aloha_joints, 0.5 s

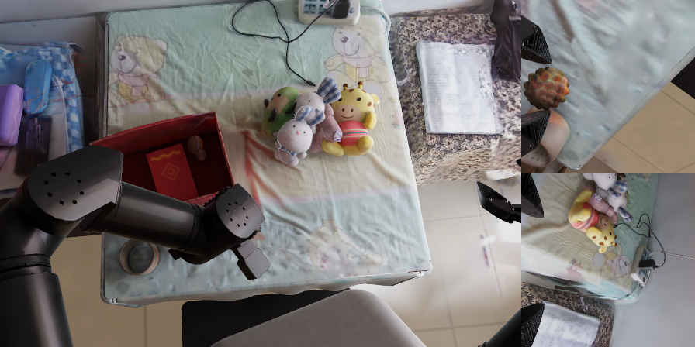R joints 5 -7 -48 -130 31 48 94, 367 -441 225, 75 32 -58, 38 -92 -2, 92. L joints -91 17 -136 -111 0 45 -75, 299 188 36, -11 53 -84, -56 66 49, 53. Camera 179 25 992, 28 -2 -96, -9 -100 0
[-1.585, 0.303, -2.367, -1.933, -0.002, 0.790, -1.313, 0.58, 0.082, -0.121, -0.830, -2.273, 0.536, 0.835, 1.635, 1.00]

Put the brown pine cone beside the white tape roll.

[-1.542, 0.309, -2.350, -1.908, -0.059, 0.784, -1.343, 0.83, 0.082, -0.121, -0.830, -2.273, 0.536, 0.835, 1.635, 1.00]
